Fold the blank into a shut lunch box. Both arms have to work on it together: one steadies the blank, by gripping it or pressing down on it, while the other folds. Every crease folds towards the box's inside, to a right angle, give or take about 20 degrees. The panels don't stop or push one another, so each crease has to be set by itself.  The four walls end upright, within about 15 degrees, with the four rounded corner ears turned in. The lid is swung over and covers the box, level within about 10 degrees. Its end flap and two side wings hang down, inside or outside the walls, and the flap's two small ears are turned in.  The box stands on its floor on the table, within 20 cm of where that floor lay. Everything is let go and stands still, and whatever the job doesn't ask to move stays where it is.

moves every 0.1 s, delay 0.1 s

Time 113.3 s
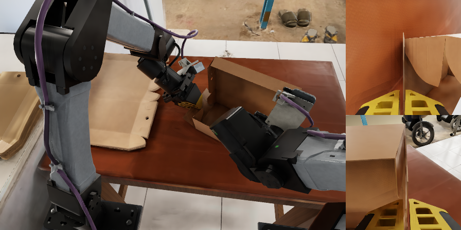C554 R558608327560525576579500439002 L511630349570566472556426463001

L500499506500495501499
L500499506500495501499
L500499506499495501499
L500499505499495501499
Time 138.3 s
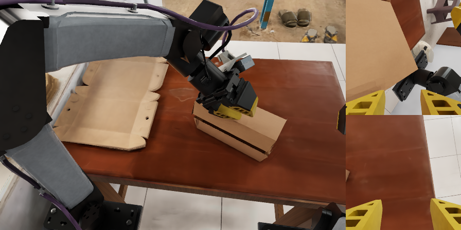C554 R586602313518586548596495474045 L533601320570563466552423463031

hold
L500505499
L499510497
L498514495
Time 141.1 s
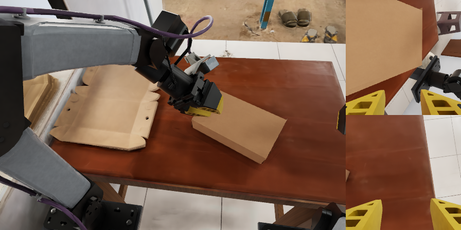C554 R586602313518586548596495474045 L516606329574565479555425463031

L483484510
L486485506
L487486504499501499500
L487486506499500498500
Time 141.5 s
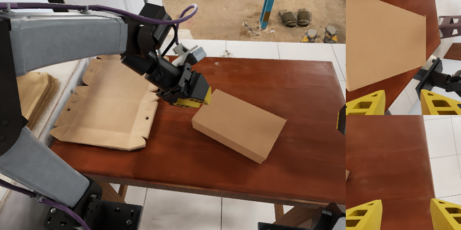C554 R586602313518586548596495474045 L511604333573566482556427462031

L488487505
L490487504499501498500
L492486504500501497500
L493486504
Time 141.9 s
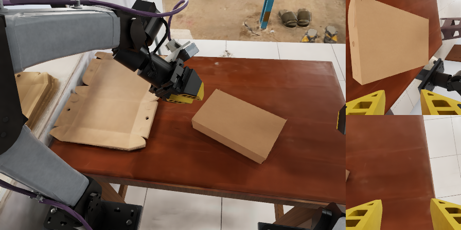C554 R586602313518586548596495474045 L507603335573566484557428461031

L492486503499500497500
L494486503499500497500
L496487501498500497500
L498488500498501497500
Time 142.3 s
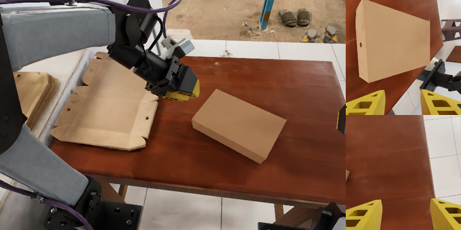C554 R586602313518586548596495474045 L505602336574566486557428461031

L499488499498501497500
L499488500498501497500
L499488500498501497500
L499490500498501497500
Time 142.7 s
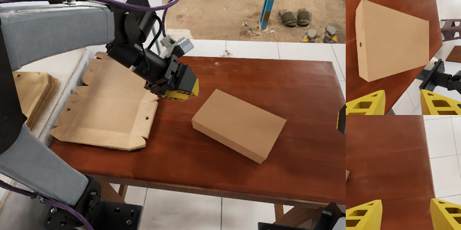C554 R586602313518586548596495474045 L505600336574565486556427461031

L500496498
L500500497
L500501498
hold
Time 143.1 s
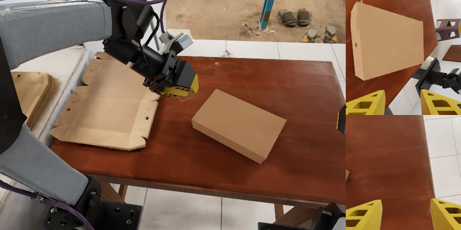C554 R586602313518586548596495474045 L505598336576564484554426461031

L500502501
L500502502
L500502502
L500502502
L500502502
L500502501
L500502501
L500502501
L500502501
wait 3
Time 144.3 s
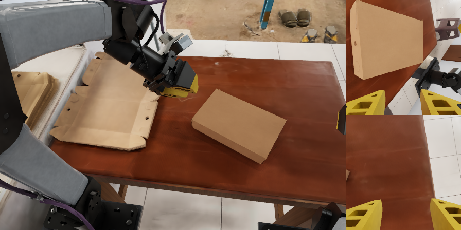C554 R586602313518586547596495474045 L505599336575564484555425462031

hold
hold
hold
hold
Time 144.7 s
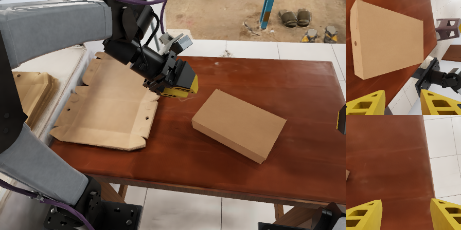C554 R586602313518586547596495474045 L505599336575564484555425462031

hold
hold
hold
hold
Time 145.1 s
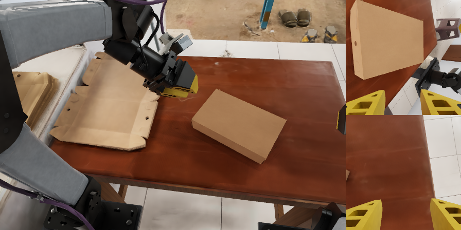C554 R586602313518586547596495474045 L505599336575564484555425462031

done
